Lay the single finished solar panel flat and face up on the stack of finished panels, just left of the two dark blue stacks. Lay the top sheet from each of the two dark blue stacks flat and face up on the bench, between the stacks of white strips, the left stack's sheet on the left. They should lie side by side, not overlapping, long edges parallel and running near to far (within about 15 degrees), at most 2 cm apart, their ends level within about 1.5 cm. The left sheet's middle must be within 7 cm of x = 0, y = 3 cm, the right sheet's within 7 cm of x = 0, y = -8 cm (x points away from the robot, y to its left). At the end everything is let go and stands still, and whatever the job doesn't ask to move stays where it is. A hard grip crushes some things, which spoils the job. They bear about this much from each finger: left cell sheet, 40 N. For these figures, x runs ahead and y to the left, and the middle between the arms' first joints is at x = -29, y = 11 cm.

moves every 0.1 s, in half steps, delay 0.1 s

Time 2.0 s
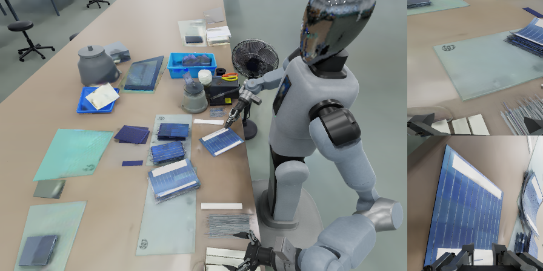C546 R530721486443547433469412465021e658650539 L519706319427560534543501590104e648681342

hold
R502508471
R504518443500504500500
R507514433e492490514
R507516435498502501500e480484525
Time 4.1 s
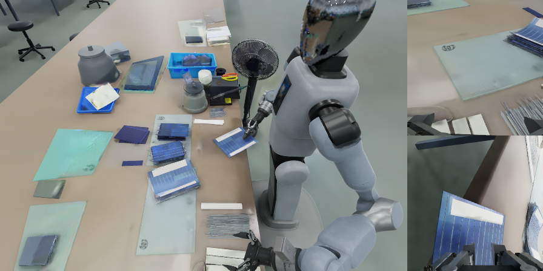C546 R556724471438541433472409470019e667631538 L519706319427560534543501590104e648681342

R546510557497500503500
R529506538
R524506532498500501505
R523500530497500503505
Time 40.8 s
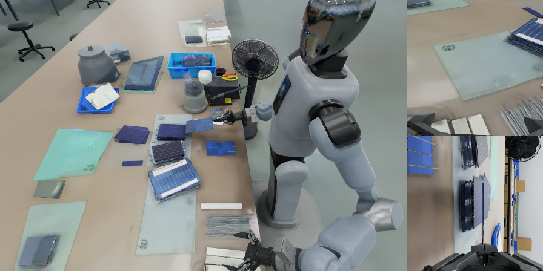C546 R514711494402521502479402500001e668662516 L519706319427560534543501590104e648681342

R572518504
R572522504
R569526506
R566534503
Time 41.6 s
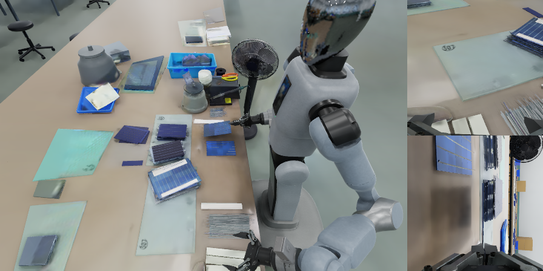C546 R537720494402521502479402500001e679647513 L519706319427560534543501590104e648681342

R519530493
R514524496
R509516497
R503514497500500487514
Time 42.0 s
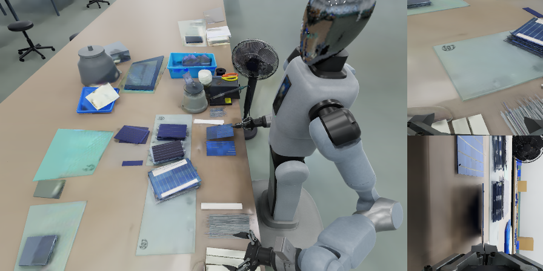C546 R540724494402521502479402500001e679647513 L519706319427560534543501590104e648681342

R502520499499500475508
R498510499499500475509
R494504498499500475505
R495506496497500474511
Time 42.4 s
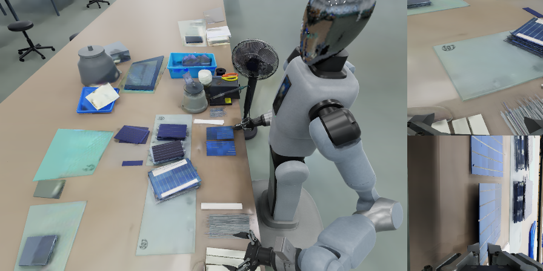C546 R540729494409541502459409500012e678645516 L519706319427560534543501590104e648681342

R494504498497500476508
R496500499500500487505
hold
hold
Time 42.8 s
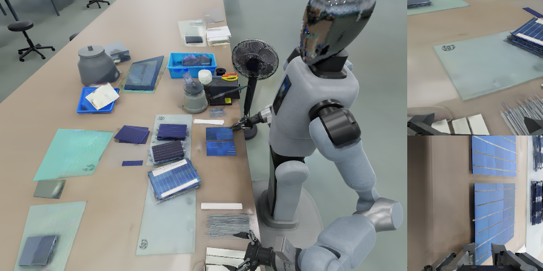C546 R540729494413550502450413501020e678643519 L519706319427560534543501590104e648681342

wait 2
R521502498
R542502498
R549480498499500504514
R542454500500500508514
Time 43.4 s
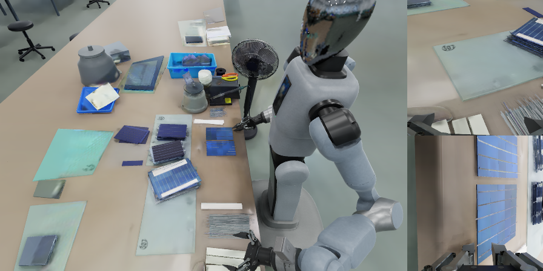C546 R546728493412548502452412501024e680637518 L519706319427560534543501590104e648681342

R534436499500500513526
R529428500500500515519
R518458501500500508512
R506488502
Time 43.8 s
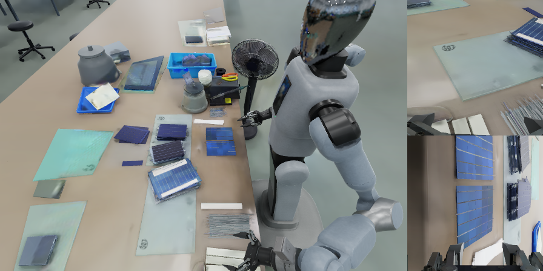C546 R552716493409541502459409501049e683626517 L519706319427560534543501590104e648681342

hold
hold
hold
hold
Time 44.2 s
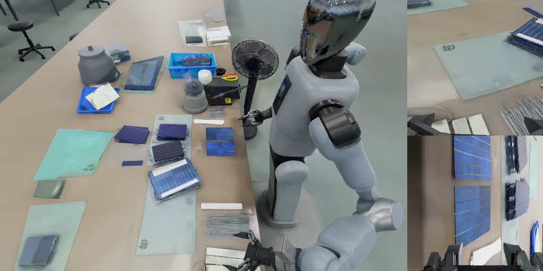C546 R552716493409541502459409501050e683624517 L519706319427560534543501590104e648681342

hold
hold
hold
hold
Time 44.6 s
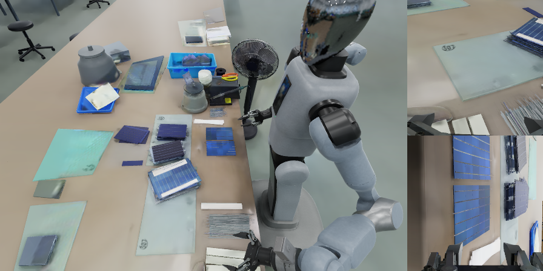C546 R551716493409541502459409501050e683624517 L519706319427560534543501590104e648681342

hold
hold
hold
hold
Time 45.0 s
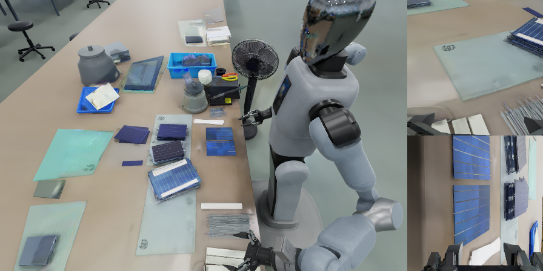C546 R551715493409541502459409501050e683624517 L519706319427560534543501590104e648681342

done
